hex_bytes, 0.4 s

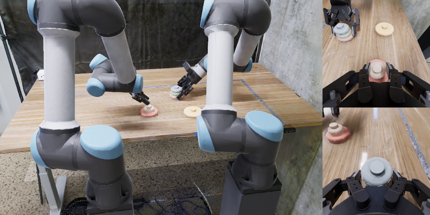R 76 693 1306, -70 71 -10, -15 0 99, 73. L -80 633 1134, 70 71 9, 15 -1 -99, 36. Camera 713, -1 51 86, 100 1 0

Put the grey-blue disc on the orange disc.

8008008008008008002548028017FB800800800934
